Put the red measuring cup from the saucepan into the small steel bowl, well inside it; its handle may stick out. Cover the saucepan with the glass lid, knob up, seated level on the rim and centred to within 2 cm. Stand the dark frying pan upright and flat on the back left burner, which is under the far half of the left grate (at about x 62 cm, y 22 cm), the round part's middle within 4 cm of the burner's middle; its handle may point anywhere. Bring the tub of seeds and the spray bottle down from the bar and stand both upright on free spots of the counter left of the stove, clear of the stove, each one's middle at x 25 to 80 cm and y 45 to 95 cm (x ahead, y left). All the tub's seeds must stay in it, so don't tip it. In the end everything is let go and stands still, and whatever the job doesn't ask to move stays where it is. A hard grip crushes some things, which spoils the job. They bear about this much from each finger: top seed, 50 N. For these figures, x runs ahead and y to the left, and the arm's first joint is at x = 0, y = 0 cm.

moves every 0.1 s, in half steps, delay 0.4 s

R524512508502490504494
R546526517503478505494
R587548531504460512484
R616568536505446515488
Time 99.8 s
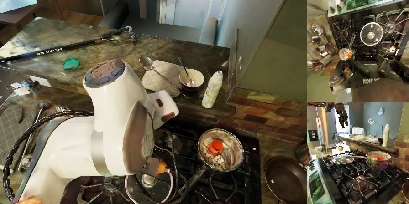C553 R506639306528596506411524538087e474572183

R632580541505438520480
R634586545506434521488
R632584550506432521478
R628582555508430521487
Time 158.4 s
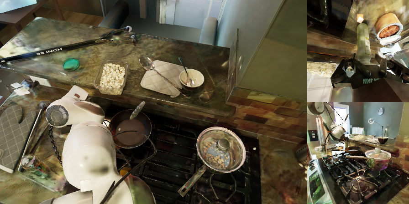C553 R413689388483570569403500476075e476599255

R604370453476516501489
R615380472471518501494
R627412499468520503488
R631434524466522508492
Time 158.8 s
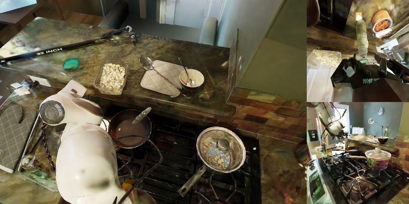C553 R416672383481569570403496478070e479590247

R631464553467522510485
R629486575467520514490
R621504590466518517486
R615514601468518521493
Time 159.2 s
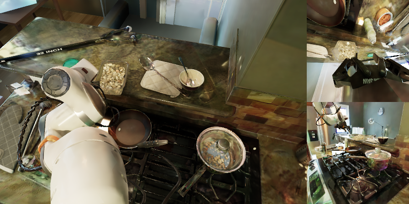C553 R431654382487575564401492489062e484583237

R593516592472514521490
R569514580478510518500
R527510554483504515500
R497506530488498512500
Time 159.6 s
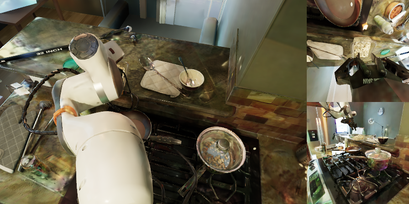C553 R457648391494585553401489508043e490587242

R480502514493494508500
R479500504495494507500
R485498496494494505500
R490500494494494505500
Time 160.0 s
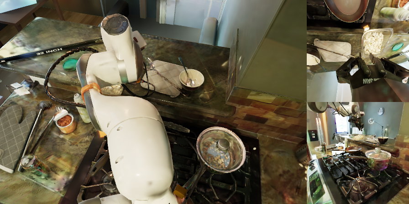C553 R471650402494589546403484518036e493597254

R493500495496494504500
R496502497
R497504499
R499504498
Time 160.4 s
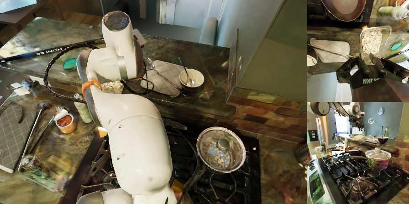C553 R469650403492589544403483517036e493600256

hold
hold
hold
hold
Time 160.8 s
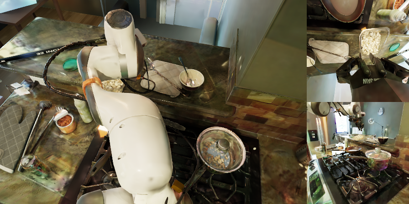C553 R469650403489590543403481515036e493601257

R504532509497496499500
R510566520496492500500
R507594532494490501500
R504610545496492502500
R493590548
R486566547
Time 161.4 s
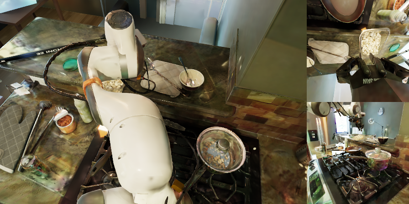C553 R469652403489590542403482514036e493602258

R486532538
R494508528
R502494521
R508492516
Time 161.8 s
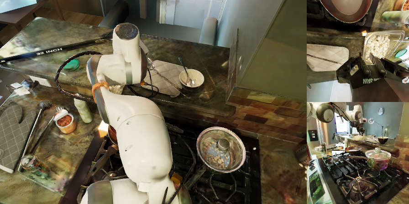C553 R469667406487592538402481511036e493609263

R509494513503500496464
R509498509503500496464
R508502507503500496467
R506504504501500497476
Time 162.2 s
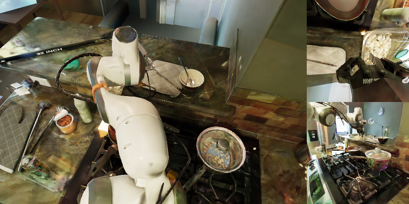C553 R467670409485591538403480511036e492614266

R502502504501502497486
R499500503500502500495
hold
hold
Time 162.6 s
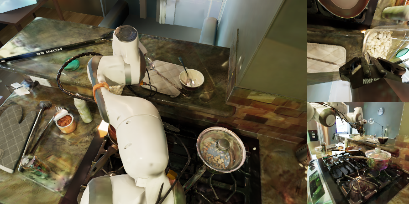C553 R468669410486591539402481510009e491614266

hold
hold
hold
hold
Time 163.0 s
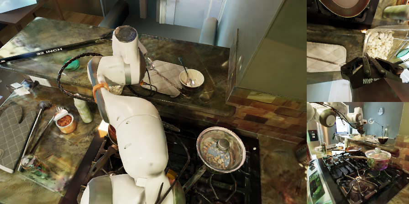C553 R468669411487591539402482510003e491615266

hold
R499478494
R498458492
R499438489
R496424488
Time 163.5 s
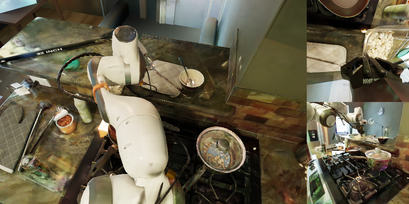C553 R468669411487591539402481511003e491615266

R496438487
R494456487
R495474489
R495484489
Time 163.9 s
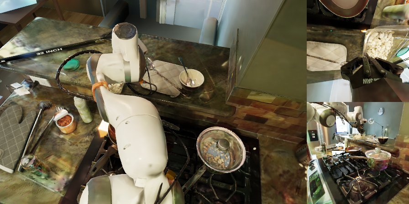C553 R468667411487591539402482512003e491615267

R496486491
R496486491
R496486491
R496488491
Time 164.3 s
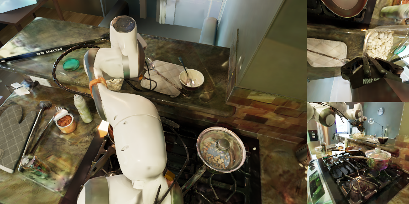C553 R468661410488591539402482512003e490614266

R496492493
R497498495
R498504496
R500506496
R501506497
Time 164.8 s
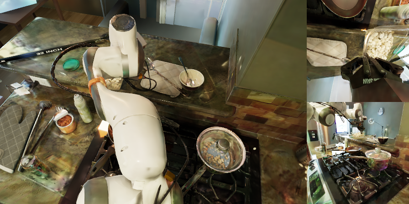C553 R468659410488591540402482511003e490613266

hold
hold
hold
hold
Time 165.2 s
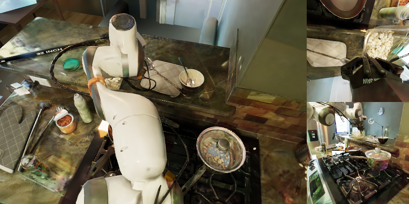C553 R467659409487591539402481512003e490613265

hold
hold
hold
hold
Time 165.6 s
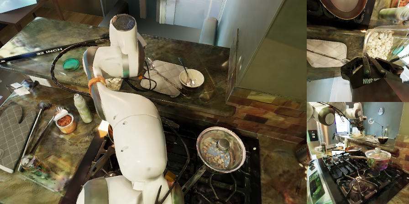C553 R468660409487591539402481512003e490612265

hold
hold
hold
hold
R496496473500486500497
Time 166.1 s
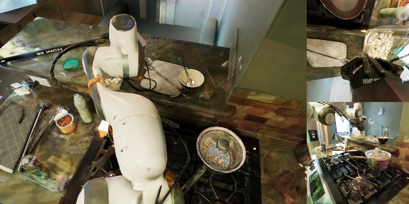C553 R467659409487591539402481511003e490612265

R492492444500472500497
R486488409499458498497
R483484381498450496497
R473486366500444496497
R465492363499442494497
R455500368499440494497
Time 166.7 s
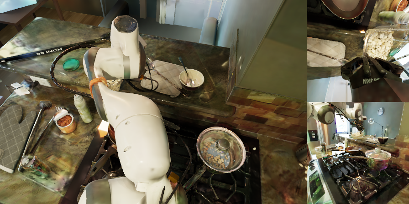C553 R466659407482591539402480503003e493609263

R446506377501440493497
R433508393502442495497
R425510403503442496497
R411510415503442496497
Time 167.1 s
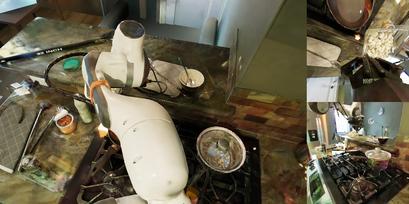C553 R462656393472590533405479478003e499598253

R402510424504440498497
R392512431502440499497
R387510435502440499497
R383516444500440500497
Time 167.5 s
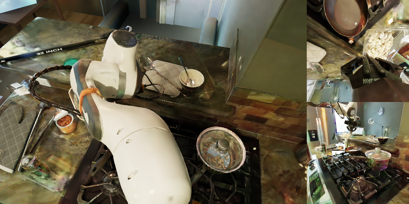C553 R451659376465591523416480450003e500590244

R378522451501440502497
R375538464501444502497
R378552476501450502497
R386572492501458502497
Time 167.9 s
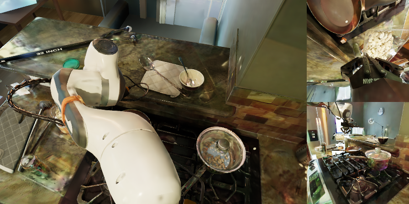C553 R433663362461591510438482424003e498589243

R394584506501466502497
R412580521501474502497
R425572533504480503497
R453544539504488503497
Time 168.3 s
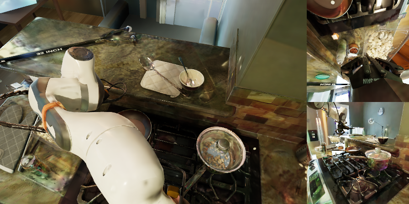C553 R414671352459591499461481410003e494592248

R474518542505494502497
R492498542
R500490540506500499497
R500490536505500497497
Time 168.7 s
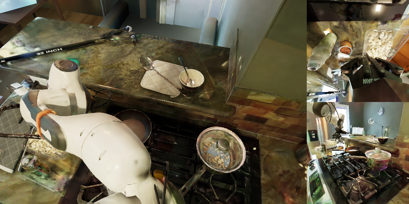C553 R400684348459591491474479406003e491599255

R500492531
R498494528
R499494521
R502496513
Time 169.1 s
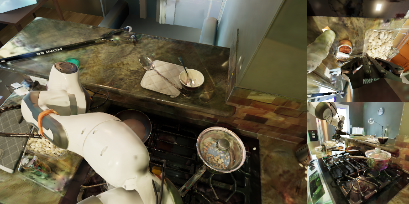C553 R398686350458590491476480405003e490602258

R503496505
hold
hold
hold
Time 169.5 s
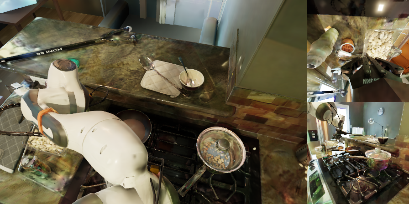C553 R398685353459591493477482404003e489603259

R500500496
hold
hold
hold
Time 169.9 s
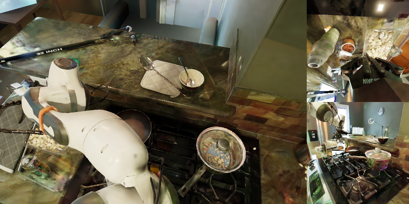C553 R398685354459591492477481405003e489604260

hold
hold
hold
hold
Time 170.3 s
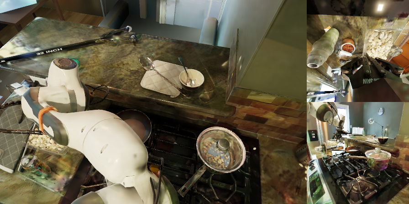C553 R398685354459591492476481405003e489604260

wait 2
R501530497
R501558497
R500588500
R498610505
R493618508
R489618510
R487596511
R487574511503500505497
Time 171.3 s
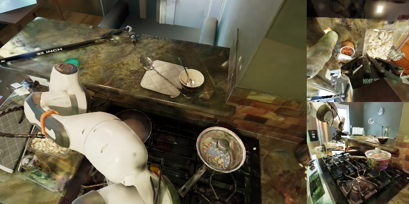C553 R399692352461592492476481405003e489605261

R487544511504498504497
R489522510504498504497
R489508510504498504497
R491504509
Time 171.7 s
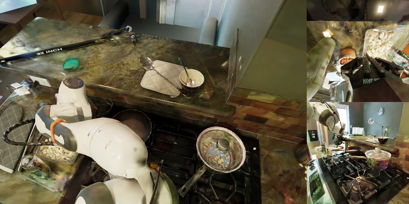C553 R399708352461592491475480405003e489610264

R491504509504498503521
R493504508504498503521
R492504506504498503520
R496506504503498501511
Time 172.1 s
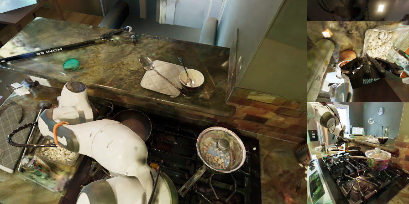C553 R399712352460591491475480405003e489613265

R499508503
R501508502
R500506500
hold
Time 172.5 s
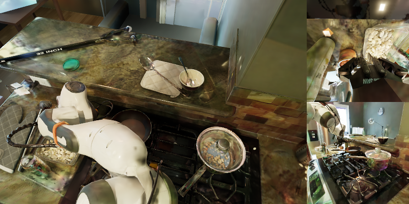C553 R398711353460591493475481405023e489613265

hold
hold
hold
hold
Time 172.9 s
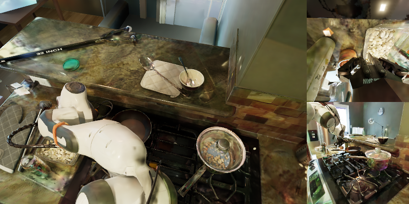C553 R398712353460591493476482405024e489613266

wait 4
R511474504
R521450505
R531416505
R539386498
R538362492
R536350487
R527368482
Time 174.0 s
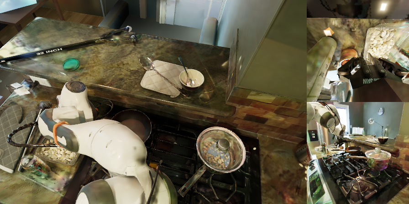C553 R399710355459591494475483405024e489612265

R522390480
R515434481495498498500
R511466481494498501500
R509486482494498501500
